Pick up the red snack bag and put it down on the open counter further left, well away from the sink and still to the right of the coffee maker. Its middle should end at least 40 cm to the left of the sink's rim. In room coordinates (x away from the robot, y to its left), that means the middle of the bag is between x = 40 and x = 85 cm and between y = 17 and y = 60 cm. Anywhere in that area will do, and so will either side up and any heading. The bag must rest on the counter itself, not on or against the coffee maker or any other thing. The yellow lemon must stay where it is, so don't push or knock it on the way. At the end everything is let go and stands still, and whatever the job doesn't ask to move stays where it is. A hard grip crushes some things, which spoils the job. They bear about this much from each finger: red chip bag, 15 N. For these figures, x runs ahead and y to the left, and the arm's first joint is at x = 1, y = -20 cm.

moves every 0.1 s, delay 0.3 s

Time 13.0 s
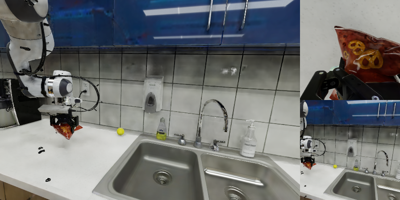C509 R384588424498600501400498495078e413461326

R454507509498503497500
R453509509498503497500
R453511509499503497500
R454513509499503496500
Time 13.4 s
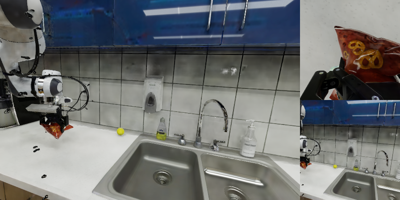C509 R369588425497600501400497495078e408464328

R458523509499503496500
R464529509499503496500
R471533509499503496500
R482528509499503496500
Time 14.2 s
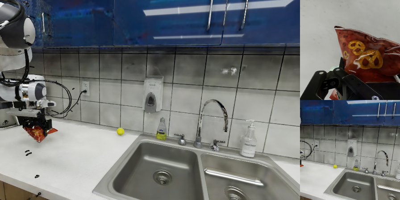C509 R346596426496600500400496496078e398474333

R497520507501502496500
R497516507501502496500
R498516507501502497500
R498516507502503497500
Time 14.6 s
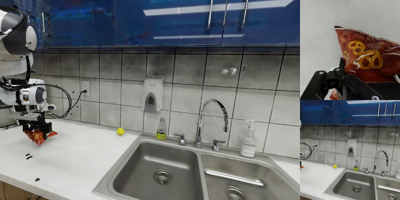C509 R345601426497600499400497496078e397478335

R499517507502503497500
R499517507502502497500
R500514507501502496500
R500511507501502496500
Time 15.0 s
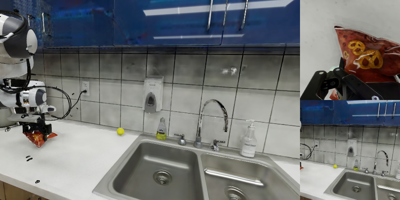C509 R345603426497600498400497496078e396480336

R500509507501502496500
R500508506501502496500
R501508505501502496500
R501508505501502496500
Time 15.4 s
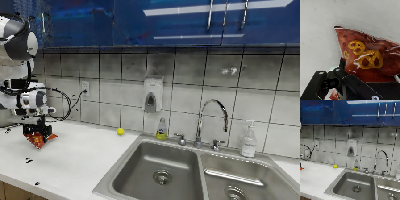C509 R344605427497600498400497496078e396481336

R501507504501502497500
R501505503
R501503502
R502501500
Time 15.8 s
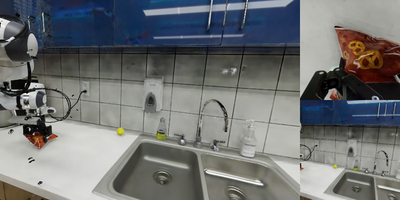C509 R344606427498600499400498497078e395482337

R502501499
R502501498
R502500498499500499509
R501499498499500500509
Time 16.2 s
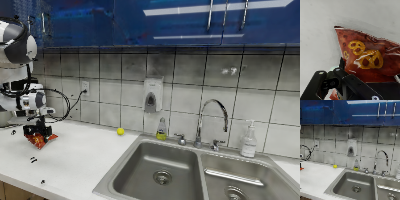C509 R344607428500600500400500498078e394483337

R501495498500502500508
R500490500500504500500
R501476500500505500500
R501464499500506500500
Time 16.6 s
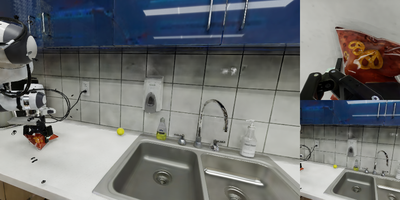C509 R345607428500600499400500498087e394483337

R501446498500504501500
R500433496
R500425494
R499424492
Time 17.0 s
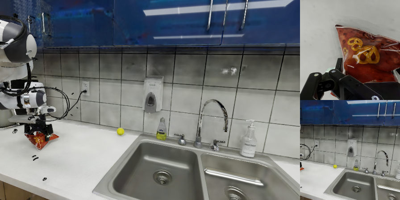C509 R345604429501600500400501503087e395482336

R499445490
R498467489
R497487489
R497497488
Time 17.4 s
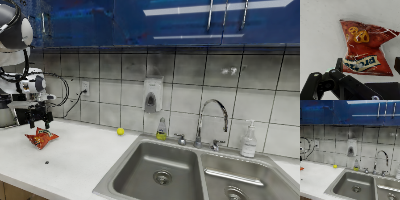C509 R346584431502600501400502504087e396474332

R497499489
R497498491
R498495494
R499494496
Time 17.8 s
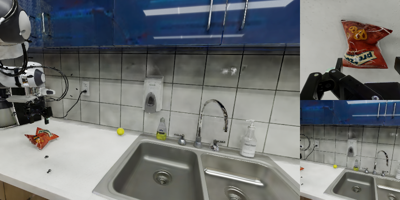C509 R346579430502600500400502505087e397471330

R500495498
R500497500
hold
R500502502
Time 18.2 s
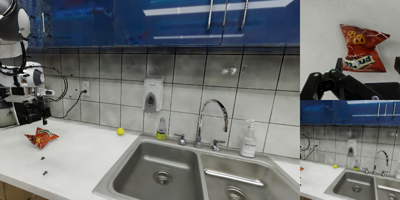C509 R345579428501600499400501506087e397470330

R500503502
R500502502
R499501502
R499501502
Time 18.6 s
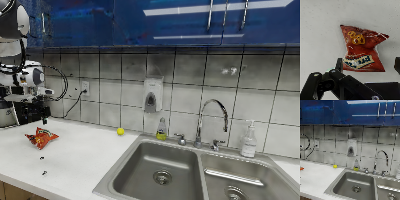C509 R345578427500600499400500504087e398469329

R499501502
R499501502
R499501502
R499501502
R499501502
R499501502
R499501502
R499501502
R499501502
R499501502
R499500502
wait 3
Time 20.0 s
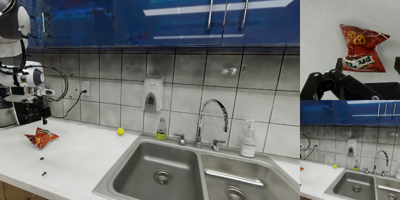C509 R345579428500600499400500504087e398469329

hold
hold
hold
hold
